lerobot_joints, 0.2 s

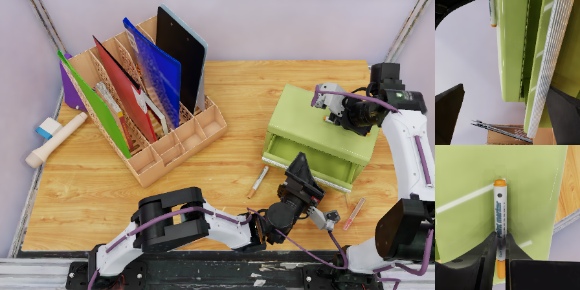R joints -5 85 82 -59 -18 -72, 354 -316 211, 47 28 -84, 86 -37 36, 12. L joints -79 128 70 61 -43 93, 247 -193 171, 82 -57 4, 3 -2 -100, 91. Camera -167 7 972, 51 1 -86, 2 -100 -1
{"right_j1.pos": -4.9, "right_j2.pos": 85.3, "right_j3.pos": 82.3, "right_j4.pos": -58.8, "right_j5.pos": -18.4, "right_j6.pos": -71.8, "right_grip.pos": 13, "left_j1.pos": -78.7, "left_j2.pos": 127.6, "left_j3.pos": 70.4, "left_j4.pos": 60.7, "left_j5.pos": -43.3, "left_j6.pos": 92.9, "left_grip.pos": 100}

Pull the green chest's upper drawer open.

{"right_j1.pos": -4.8, "right_j2.pos": 85.6, "right_j3.pos": 82.4, "right_j4.pos": -59.9, "right_j5.pos": -18.0, "right_j6.pos": -71.3, "right_grip.pos": 0, "left_j1.pos": -81.1, "left_j2.pos": 125.7, "left_j3.pos": 68.2, "left_j4.pos": 60.9, "left_j5.pos": -47.3, "left_j6.pos": 91.6, "left_grip.pos": 100}
